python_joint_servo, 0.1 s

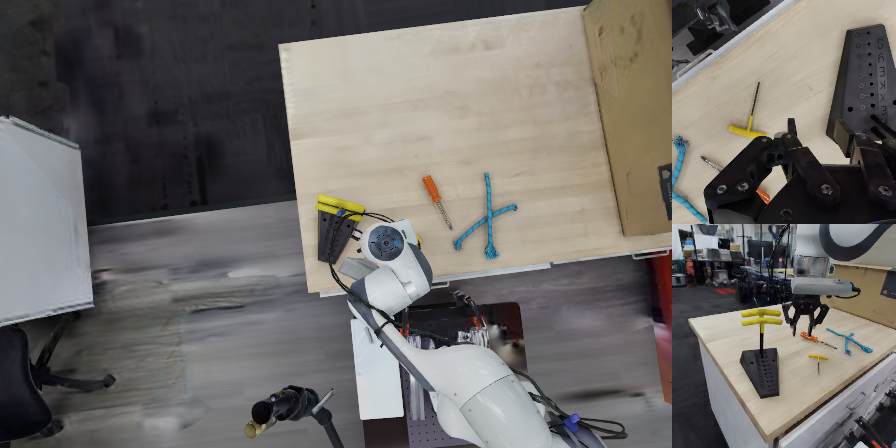R joints 4 -8 25 -133 2 125 57, 430 234 163, 2 -3 -100, 52 85 -1, 45. Camera 416 339 1271, 7 -1 -100, -9 -100 0
arm.servo_j([0.065, -0.136, 0.438, -2.321, 0.039, 2.189, 0.997])
arm.gripper.move(0.045)

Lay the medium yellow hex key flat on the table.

arm.servo_j([0.093, -0.170, 0.547, -2.351, -0.177, 2.298, 1.210])
arm.gripper.move(0.044)
